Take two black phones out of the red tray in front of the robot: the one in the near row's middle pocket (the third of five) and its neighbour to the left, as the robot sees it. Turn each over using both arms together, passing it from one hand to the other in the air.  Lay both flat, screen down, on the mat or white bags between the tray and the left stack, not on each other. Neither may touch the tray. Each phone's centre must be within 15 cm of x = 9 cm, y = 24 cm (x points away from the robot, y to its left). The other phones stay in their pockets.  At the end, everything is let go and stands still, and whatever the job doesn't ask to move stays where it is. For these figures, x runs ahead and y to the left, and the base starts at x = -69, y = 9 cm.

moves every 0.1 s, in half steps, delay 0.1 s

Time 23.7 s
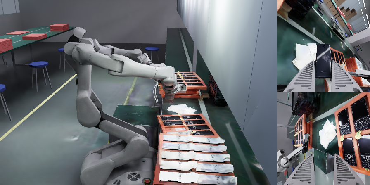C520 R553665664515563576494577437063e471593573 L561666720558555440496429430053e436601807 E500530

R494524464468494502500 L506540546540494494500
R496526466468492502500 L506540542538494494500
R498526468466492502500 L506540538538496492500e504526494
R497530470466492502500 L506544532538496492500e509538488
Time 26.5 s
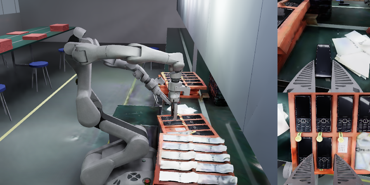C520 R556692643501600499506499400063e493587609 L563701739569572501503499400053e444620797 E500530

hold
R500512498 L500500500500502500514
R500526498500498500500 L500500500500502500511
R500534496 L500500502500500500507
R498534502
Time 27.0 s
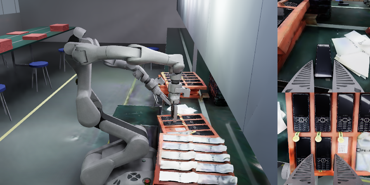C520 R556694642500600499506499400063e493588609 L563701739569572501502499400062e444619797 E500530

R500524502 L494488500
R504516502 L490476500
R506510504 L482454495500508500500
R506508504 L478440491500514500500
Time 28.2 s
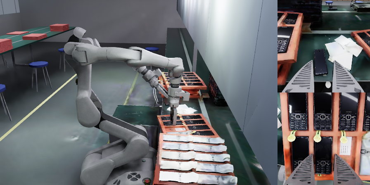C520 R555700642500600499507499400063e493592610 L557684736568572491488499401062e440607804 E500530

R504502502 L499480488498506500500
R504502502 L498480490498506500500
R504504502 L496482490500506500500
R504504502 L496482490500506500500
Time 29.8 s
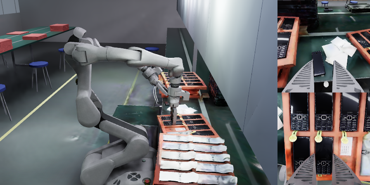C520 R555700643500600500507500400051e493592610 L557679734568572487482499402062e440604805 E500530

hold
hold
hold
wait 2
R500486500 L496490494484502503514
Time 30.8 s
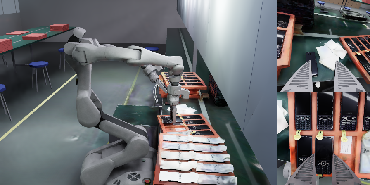C520 R554695644501600507507507400051e491589604 L556674730564571471480479404075e435599807 E500530

R506442508540510496500 L501476488465500510500e482508503
R501442514540508496500 L491490482465500512500
R501442520540508496500 L493488478465502512500
R501444526540510496500 L501482480465500510500
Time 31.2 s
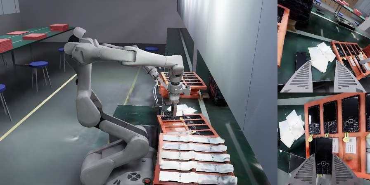C520 R556684648505594534502534406051e485588590 L556667726559565453481454413075e433599808 E500530

R497452530540508498500 L505478480465500510500e500532494
R500456534540508498500 L505478476463500510500e504542492
R498460540540508498500 L498490468463502512500
R498464542538508498500 L500488468463502510500
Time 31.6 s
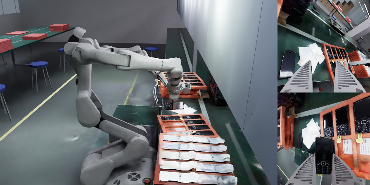C520 R557673656510580559498559420051e479591581 L557661722555555437484433428075e433603807 E500530

R500466544538510498500 L505482470463502510500
R502468548540510498500 L506484468463502510500
R502470548540508498500 L508482466463500510500
R502474548540508498500 L506484464463500510500
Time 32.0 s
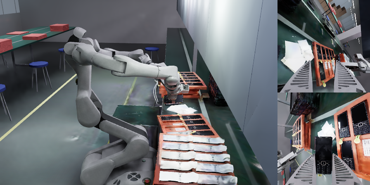C520 R557665666516561578496579439051e474597576 L558657716551540424488416448075e436609805 E500530

R500476550540508498500 L504486464465502510500
R499480552540508498500 L502488462465502510500
R499480554540508496500 L502488462464502508500
R500484550538508498500 L498494462464502508500
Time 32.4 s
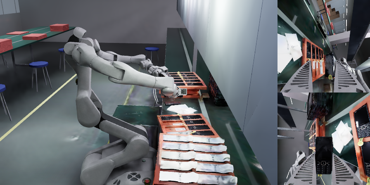C520 R558659677521536591496593464051e470605575 L558653709548523415494405471075e440615801 E500530

R500486546538508498500 L498498462463502510500
R500488542540508498500 L494502462463502510500
R498492538540508498500 L492500462463502510500
R497500524524504499500 L490504465480500507500
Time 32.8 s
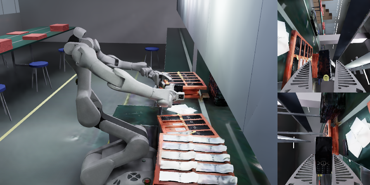C520 R559654686527509596497600492051e468613577 L558651702546503411499400496075e443623796 E500530

R497504512508502500500 L490510467494500506500
R502496502 L491510474
R502494502 L493508480e490518494
R504494500 L495508486e490516494
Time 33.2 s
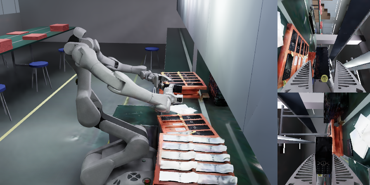C520 R558655688528503596497600498051e467617578 L557651696545498411501400503075e443627793 E500530

R504494500 L493512486
R502494500 L493512486
R502496500 L495510486
R500496502 L495508486
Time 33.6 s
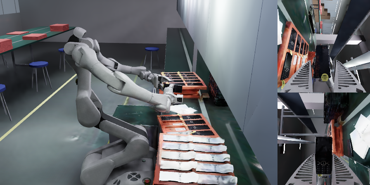C520 R558654688529503596497600498051e467617578 L556651694545498411502400503075e442628793 E500530

R500498500 L494508490
L498508496
L500508498
L500506500
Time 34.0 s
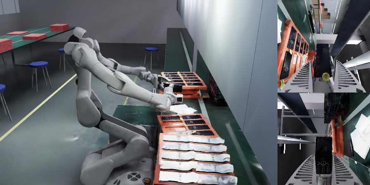C520 R558654689529502596497600499051e467617578 L555651692545498411502400503075e442629792 E500530

L500508500
L500508500
L500506500
L498504500
hold
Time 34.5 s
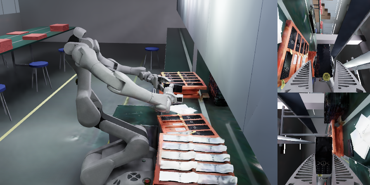C520 R559654688529502596497600499051e467617578 L555652692545499411502400503075e442629792 E500530

hold
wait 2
L500500500500500498494
L500500500500500498494
L500502500500500500488
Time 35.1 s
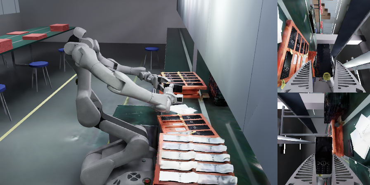C520 R559654688529502596497600499051e467617578 L555652692545498411502400503071e442629792 E500530

L500502500500500500488
L500502500500500500488
L500500500500500500488
L500500500500500500488
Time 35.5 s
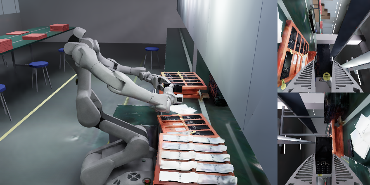C520 R559654688529502596497600499051e467617578 L555652692545498411502400503054e442629792 E500530

L500502500502500500488
L500502500502500500494
L500502500500500500494
R500500500500500500515 L500502500500500500494
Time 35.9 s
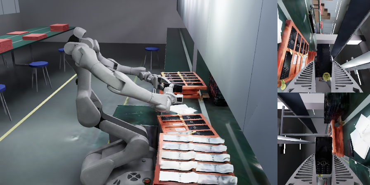C520 R559654688529502596497600499051e467617578 L555652692545498411502400503052e442629792 E500530

R500500500500500500515 L500500500500500500504
R500500500500500500511
hold
hold
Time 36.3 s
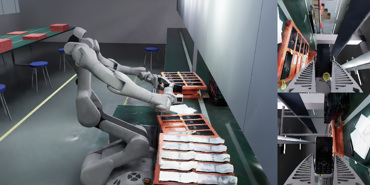C520 R559654688529502596497600499063e467617578 L555652692545499411502400503052e442629793 E500530

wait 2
R497498488 L503500512516500495500
R491496474 L507502522533500490500
R486496461 L514500533539500486500
R482496455 L516504537539500486500
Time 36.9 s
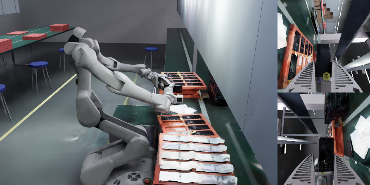C520 R558653685530502596497600499063e466617577 L556654694545509411498401489052e441626795 E500530

R484496451 L522508539539498486500
R484496451 L524510541539498486500
R486498459 L526516537539500486500
R488500465 L528520533539500486500
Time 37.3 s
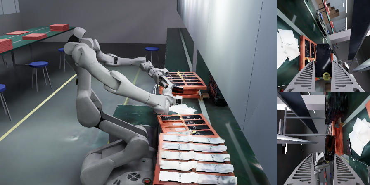C520 R556651676529501596497600500063e463615573 L559657702548529417490408462052e441619799 E500530

R491502482 L525526525539500486500
R494504492 L525530521539500486500
R494504498 L525532517539500486500
R496504500 L523532513539500486500
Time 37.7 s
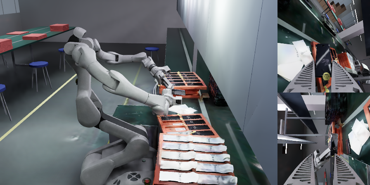C520 R555651673530501596497600500063e462614572 L564664707551546428482423438052e444615800 E500530

R496506500 L522532509537500486500
R494506502 L522532507537500486500
R496504502 L520534507537500486500
L518534505537502486500e517516483
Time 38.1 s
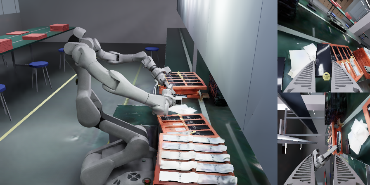C520 R554651673529502596497600499063e462614572 L568673710556560443477445420052e446615798 E500530

L516536505537502486500e517520481
L512540501537502488500
L510538500539500488500
L512532503537500486500
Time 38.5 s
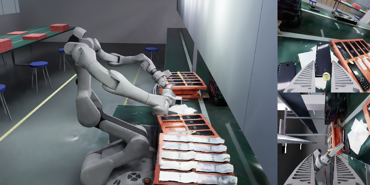C520 R554651673529502596497600499063e462614572 L571683712562568461473471408052e450618795 E500530

L510528500537502486500
L510528502537502486500
L508524498520502491500
L504520494506500496500
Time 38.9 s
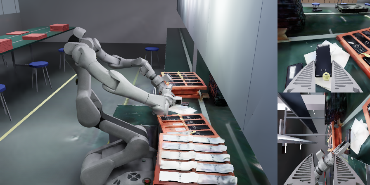C520 R554652673529502596497600499063e462614572 L573690713568570478471497404052e453621791 E500530

L502520498
L498522498
L498514500
L498512500
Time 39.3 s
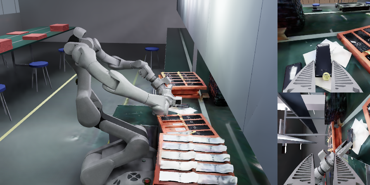C520 R554652673529502596497600499063e462614572 L573693713569570479472499404052e454623789 E500530

L500514498
L498516500
L498512498
L498512500
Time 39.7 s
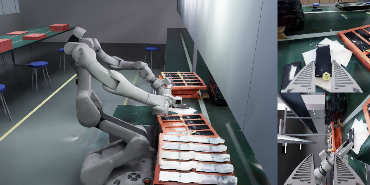C520 R554652673529502596497600499063e462614572 L573696713569570479472499404052e454624789 E500530

L500510500
L500510498
L500506498
L498504498
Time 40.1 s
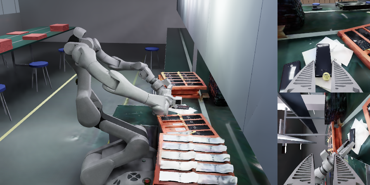C520 R554652673529502596497600499063e462614572 L573697713569570479472499404052e454624789 E500530

hold
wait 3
L500500500500500500514
L500500500500500500512
L500500500500500500508
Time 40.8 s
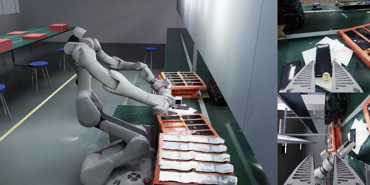C520 R554652673529502596497600499063e462614572 L573697713569570479472499404055e454624789 E500530

hold
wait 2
L494488502
L490476502
L482454503
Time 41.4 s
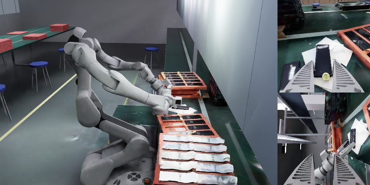C520 R554652673529502596497600499063e462614572 L573696713569569479472499404062e453624789 E500530

L476440501
L474430495
L473426489
L479432485
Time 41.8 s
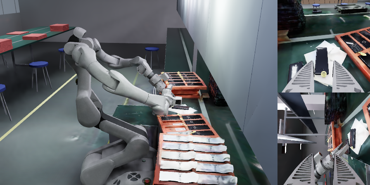C520 R554652673529502596497600499063e462614572 L568684712569570479472499404062e452621791 E500530

L485444483
L492468490
L498484494
L498494500
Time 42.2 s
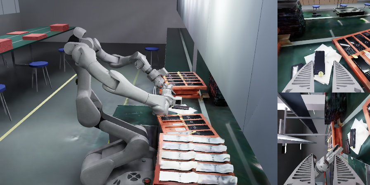C520 R554652673529502596497600499063e462614572 L566676710569570479472499404062e453620792 E500530

L500494500
L500496500
hold
hold
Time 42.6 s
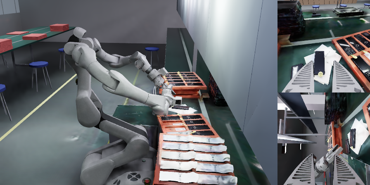C520 R554652673529502596497600499063e462614572 L565676710569570479472499404062e453620792 E500530

hold
hold
hold
hold
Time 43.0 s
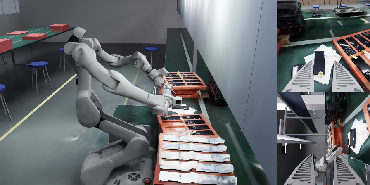C520 R554652673529502596497600499063e462614572 L565676710569570479472499404062e453620792 E500530

hold
hold
hold
hold
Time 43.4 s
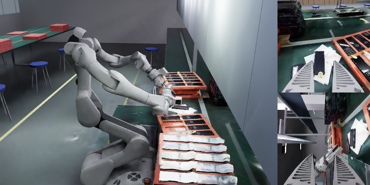C520 R554652673529502596497600499063e462614572 L565676710569570479472499404062e453620792 E500530

hold
hold
hold
hold
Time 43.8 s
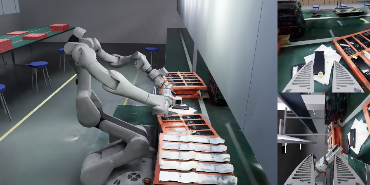C520 R554652673529502596497600499063e462614572 L565676710569570479472499404062e453620792 E500530

done
